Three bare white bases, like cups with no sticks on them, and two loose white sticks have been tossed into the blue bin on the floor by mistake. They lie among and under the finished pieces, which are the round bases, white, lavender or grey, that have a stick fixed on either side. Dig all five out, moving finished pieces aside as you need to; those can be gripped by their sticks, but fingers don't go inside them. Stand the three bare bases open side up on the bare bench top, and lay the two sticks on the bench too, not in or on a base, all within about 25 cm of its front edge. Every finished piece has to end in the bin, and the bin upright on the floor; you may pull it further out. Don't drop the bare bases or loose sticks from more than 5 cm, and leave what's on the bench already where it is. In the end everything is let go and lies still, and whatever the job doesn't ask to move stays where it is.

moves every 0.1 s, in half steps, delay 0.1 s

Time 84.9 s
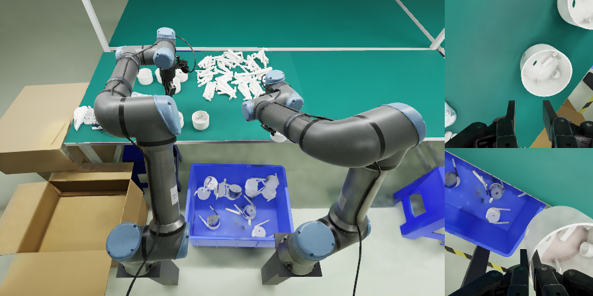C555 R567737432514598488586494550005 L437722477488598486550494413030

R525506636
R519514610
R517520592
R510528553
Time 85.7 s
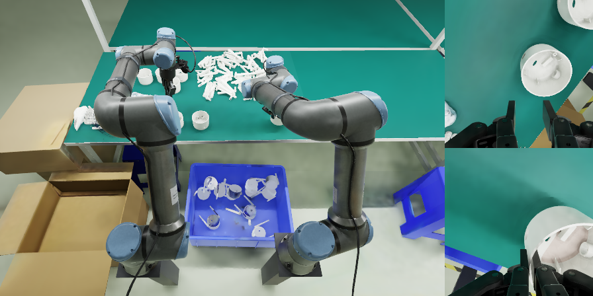C555 R572743462514598488586494550005 L437722477488598486550494413030

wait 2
R502514500
R500528500
R500536500
R500534500
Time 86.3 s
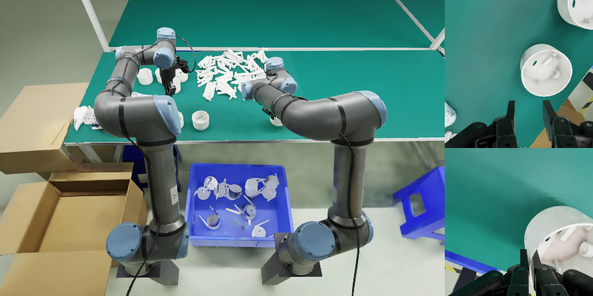C555 R572746462514598488586494550005 L437722477488598486550494413030

R500530498
R500526498
R500516498500500500525
R500510498500500500525
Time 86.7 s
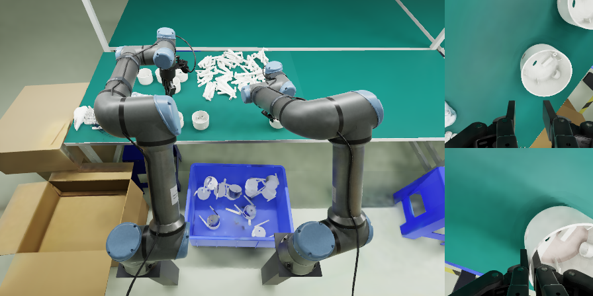C555 R572751462514598488586494550005 L437722477488598486550494413030

R500506498500500500525
R500504498500500500515
hold
hold
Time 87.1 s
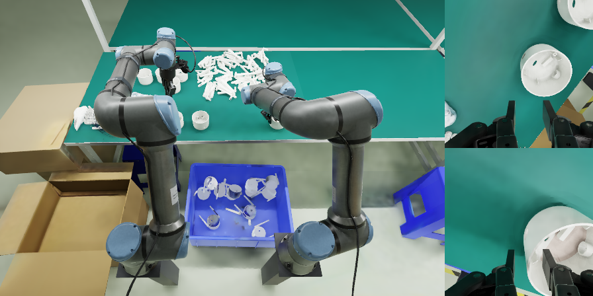C555 R572752462514598488586494550030 L437722477488598486550494413030

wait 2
R498480502 L512498479500494500500
R494460505 L522496458502490500500
R497428508 L539496417502480500500
R501412508 L549498392504476500500
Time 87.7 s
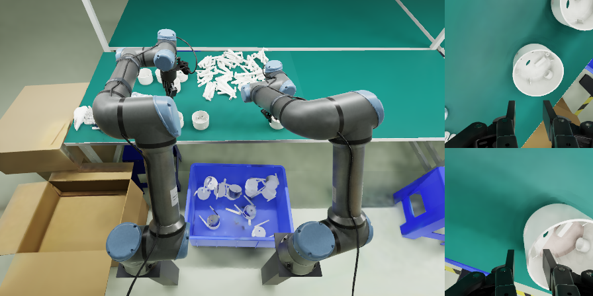C555 R572748462514598488586494550030 L439722472489598486553494416030

R541410493 L561498367504468500500
R578420482 L566498359504468500500
R615430469 L568498355504466500500
R623436464 L566498355504466502500
